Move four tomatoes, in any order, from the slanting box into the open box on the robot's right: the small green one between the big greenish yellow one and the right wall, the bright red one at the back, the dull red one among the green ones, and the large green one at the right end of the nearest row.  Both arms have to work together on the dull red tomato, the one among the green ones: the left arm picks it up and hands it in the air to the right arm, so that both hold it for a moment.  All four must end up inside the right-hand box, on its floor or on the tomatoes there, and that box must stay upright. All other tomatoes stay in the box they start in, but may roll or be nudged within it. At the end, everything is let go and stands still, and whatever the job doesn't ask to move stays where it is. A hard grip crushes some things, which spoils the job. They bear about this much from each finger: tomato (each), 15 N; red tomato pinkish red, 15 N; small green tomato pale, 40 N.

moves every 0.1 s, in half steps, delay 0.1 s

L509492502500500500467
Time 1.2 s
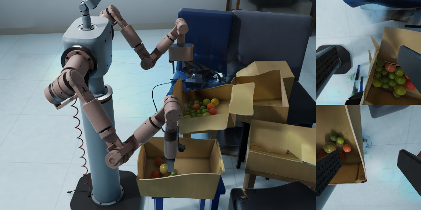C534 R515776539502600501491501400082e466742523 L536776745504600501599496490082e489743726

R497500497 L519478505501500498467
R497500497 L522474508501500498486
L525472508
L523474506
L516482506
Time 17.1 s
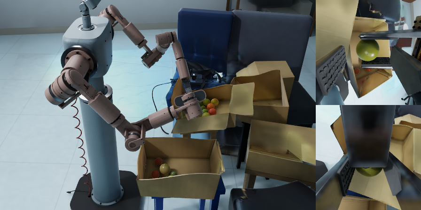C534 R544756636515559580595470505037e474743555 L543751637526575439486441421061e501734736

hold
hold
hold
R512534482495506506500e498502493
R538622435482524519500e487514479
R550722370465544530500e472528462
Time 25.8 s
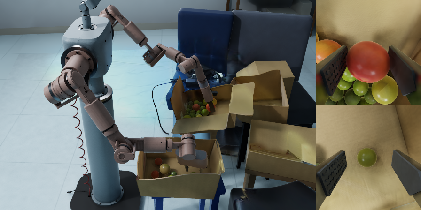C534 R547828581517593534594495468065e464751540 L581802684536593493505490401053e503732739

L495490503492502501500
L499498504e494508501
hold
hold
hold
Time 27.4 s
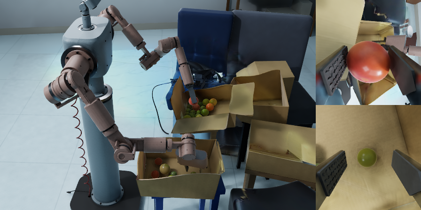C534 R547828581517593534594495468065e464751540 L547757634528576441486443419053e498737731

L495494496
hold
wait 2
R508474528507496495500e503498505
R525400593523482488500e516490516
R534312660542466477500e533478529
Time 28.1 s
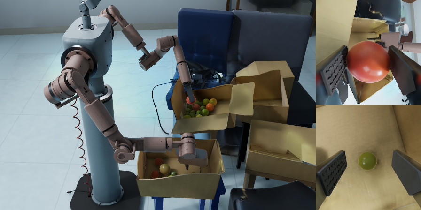C534 R547824585517591538595494470065e464750541 L545755633527575439485441421053e498737731

R525242694555454468500e541470539
R507334617533472478500e524480525
R488334599530470476500e524480525
R469306607534460471500e526476529
R469336585528468476500e522478526
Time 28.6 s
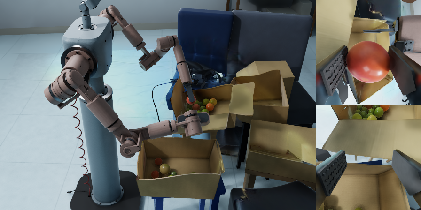C534 R548774621516567572598478498065e471745547 L545755633527575439486441421053e498737731

R486434533512488489500e510490510
R496488507
hold
hold
hold
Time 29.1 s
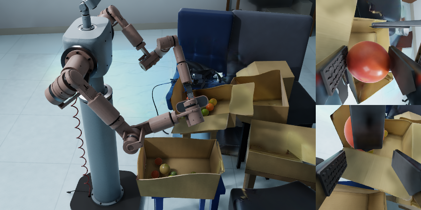C534 R546759628515559580595470505065e474743550 L545755633527575439486441421053e498737731

hold
R498502509
R496502515
R494502516
R494504516499498502500
R497502513
R494492516
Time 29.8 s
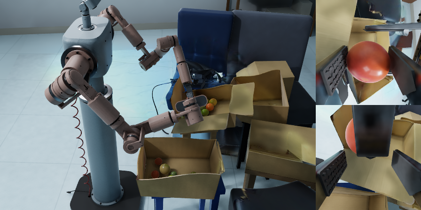C534 R545760631514559579595470505065e473743552 L545755633527575439486441421053e498737731

R492486519
R493490515
R494486516
R494480516
R495484512
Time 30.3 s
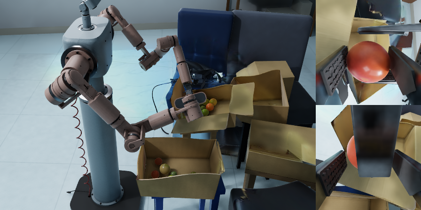C534 R544757635514559579596471505065e474743554 L545755633527575439486441421053e498737731

R498494506501500498483
R499500502500500500483
R500500500500500500492
hold
hold
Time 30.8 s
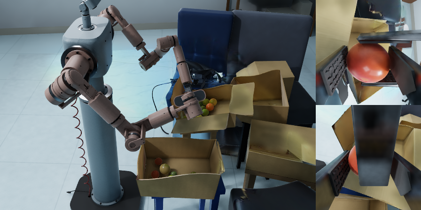C534 R543755636514559580595470505050e474742554 L545755633527575439486441421053e498737731

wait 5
L500500500501500498509
L500500500501500498509
L496490507
L493482515e521480531
L495486512e522480533
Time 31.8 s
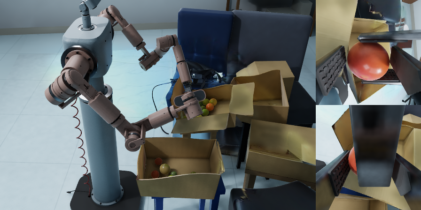C534 R543755636514559580595470505050e474742554 L545754634527575439486441421061e498737731

L499486514
L494482516
L495486512
L499494504
Le505494509
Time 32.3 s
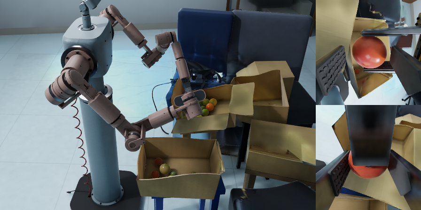C534 R543755636514559580595470505050e474742554 L543751637527575439486441421061e501734736

Le505494509
hold
hold
hold
R511530486497504500500e494508495
R539608449491518505500e474528478
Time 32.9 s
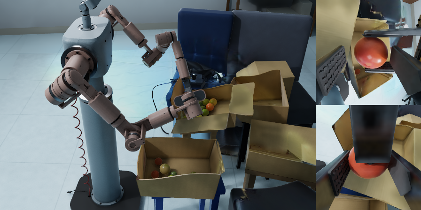C534 R544756636515559579595470505050e473743553 L544751637527575440486441420061e501734737

R555704395482532509500e451550459
R540780341471536513500e431562446
R511682392481522510500e455538466
R486678385478520511500e453534466
R476704359471520507500e445536463
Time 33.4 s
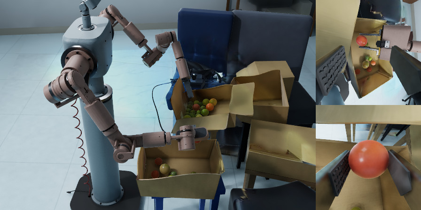C534 R553803610527572564596475488050e462753545 L544751637527575440486441420061e501734737

R462678373474514510500e451530468
R478572448491506505500e479512485
R496512492
hold
hold
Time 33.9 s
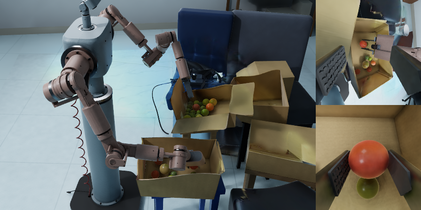C534 R548830592528581551596478484050e455758541 L544751637527575440486441420061e501734737

hold
R506506502
R512512507
R515514510
R515512510
R515512510
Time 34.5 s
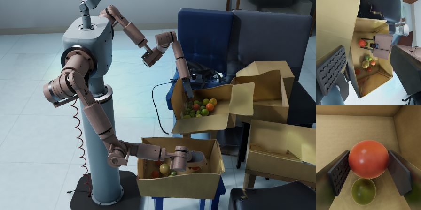C534 R550832593528581551596478484050e457756543 L544751637527575440486441420061e501734737

R515512513500500497500
R509506508
R502502504500500500511
R500500500500500500511
R500500500500500500505
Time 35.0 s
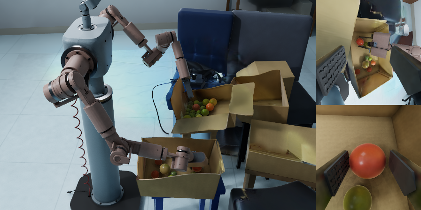C534 R552834594529581551596476484058e460755545 L544751637527575440486441420061e501734737

hold
hold
hold
R497492495
R495482488
R495484488
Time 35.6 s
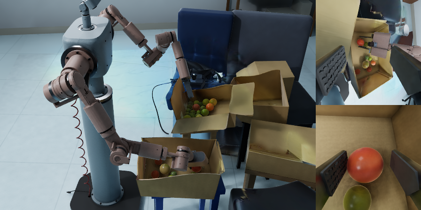C534 R552833594529581551596476484060e459755544 L544751637527575440486441420061e501734737

R495484488
R493480486
R493484489
R492484488
R491480485
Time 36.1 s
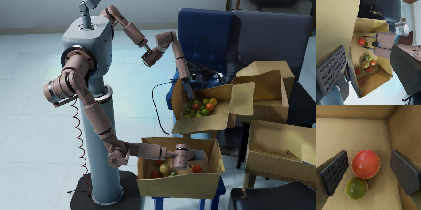C534 R551828591529581551596476484060e457756541 L544751637527575440486441420061e501734737

R495484488
R498494493
hold
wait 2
L517530524507496501500e497508510
L550606593528486497500e486526533
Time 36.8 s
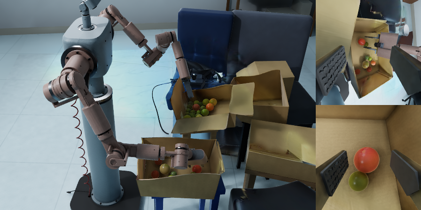C534 R550825589529581551596476484060e456756539 L544752638527576440486442420061e501735738

L577686680555476493500e473548558
L574730753573472493500e461558576
L536638664547482497500e474536551
L517620672545486498500e472530550
L514622703557488497500e467534556
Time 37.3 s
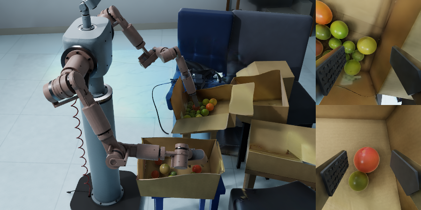C534 R550825589529581551596476484060e456756539 L558790680538591483499482402061e495743750

L502602677548488501500e472528547
L497540573520496501500e486512520
L500508516
hold
hold
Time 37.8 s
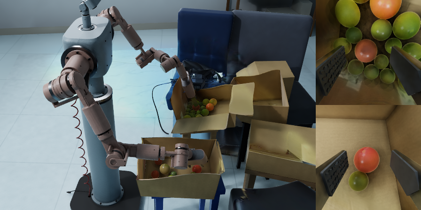C534 R550825589529581551596476484060e456756539 L559806706538592508505507400061e491748757

hold
L497510503494492501492
L496522505492484501492
L499516504494490501500
L500520503e481520485
L506524502499498502500e481520482
L501520498
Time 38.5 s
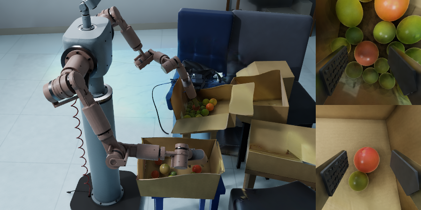C534 R550825589529581551596476484060e456756539 L560809707538592507511503401054e488750756

L506518499
L509524502
L506518502
L504516501
L507518501e490510490
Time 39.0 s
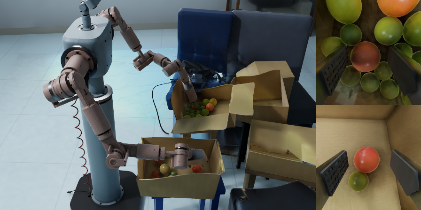C534 R550825589529581551596476484060e456756539 L561814707538592507512502401054e487752755

L507518501e489510488
L504518501
L500500500
L500500500
L501508506
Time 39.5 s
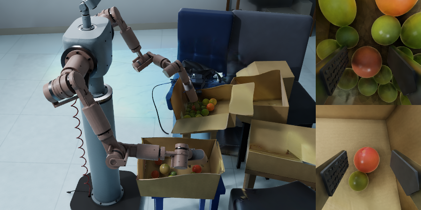C534 R550825589529581551596476484060e456756539 L562815707538592506512502401054e486753753

L496496502
L495494503
L496492502
hold
hold
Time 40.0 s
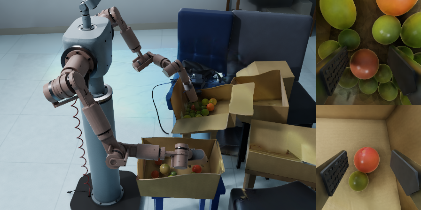C534 R550825589529581551596476484060e456756539 L562814707538592506512502401054e486753753

hold
hold
hold
hold
L496490499
L493478499
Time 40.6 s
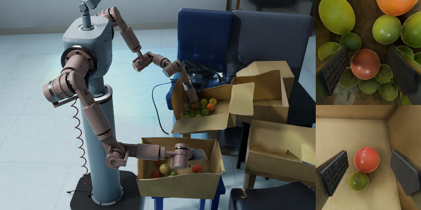C534 R550825589529581551596476484060e456756539 L561814707538592507512502401054e486753753

L493484499
L493492499502494504500
L492494501505486507500
L493494496505484509500
L495496493505484509500
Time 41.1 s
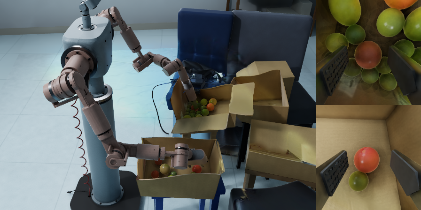C534 R550825589529581551596476484060e456756539 L558812707533594511518505402054e487752750

L495498496505484509500
L498498496503492505500
L498498496503492505500
L496500499504486508500
L496500499504484508500
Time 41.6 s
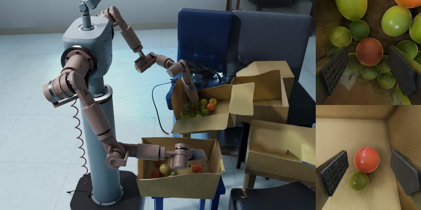C534 R550825589529581551596476484060e456756539 L557812707525595519529511405054e490748742

L497498497503490505500
L498498496
hold
hold
hold
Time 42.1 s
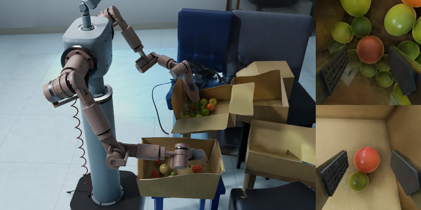C534 R550825589529581551596476484060e456756539 L556812707521595522534514407054e492746738

L507508498501502498500
L513514497505506497500
L511516499504504498500
L507516501
L505516504
L505516504
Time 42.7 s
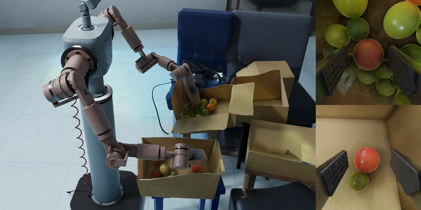C534 R550825589529581551596476484060e456756539 L558815707522595523533516407054e492746737

L503516505e504498511
L502514504e505498512
L502510504500502500489
L502502501500500500489
L500500500500500500495
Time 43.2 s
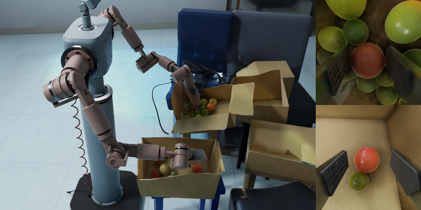C534 R550825589529581551596476484060e456756539 L559818708522595523533515407047e493746739

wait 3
L500498500
L498496499
L495486496
L495476493
L495476493
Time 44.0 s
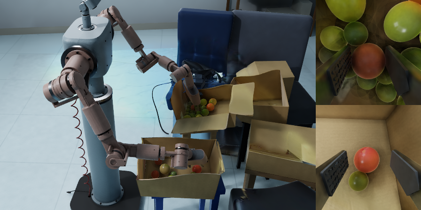C534 R550825589529581551596476484060e456756539 L559816708522595523532515407045e493745739

L495476493
L494474492
L495476493
L495476493491504498500
L495474491485508496500
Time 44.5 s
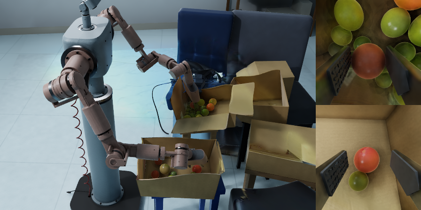C534 R550825589529581551596476484060e456756539 L557810705523595522532514406045e493745739

L495478496487508497500
L497488500494504498500
L499498502
L499500502
hold
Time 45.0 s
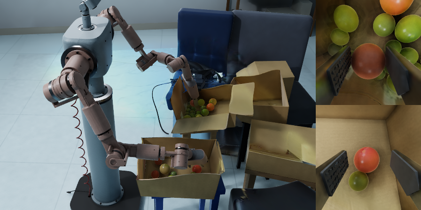C534 R550825589529581551596476484060e456756539 L557806704526596514528506404045e492746743

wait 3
L504482451488508498500e505494491
L507428335457524493500e513482472
L491346215425542487500e521470452
L489380302449530489500e516476464
L464348305445532488500e515474463
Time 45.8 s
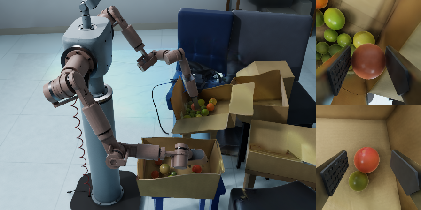C534 R550825589529581551596476484060e456756539 L556788669530593478510474404045e494743738

L431298272432542488500e514470457
L449354352456528490500e511478468
L466418428478514495500e507486482
L481462466488508498500e502496494
L491482485494504498500
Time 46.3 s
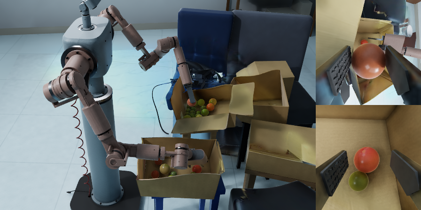C534 R550825589529581551596476484060e456756539 L546757634527576441487442420045e497738731

hold
hold
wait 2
R510462529507496498500e513492506
R524362597522486495500e541476523
R521254660536472491500e568454540
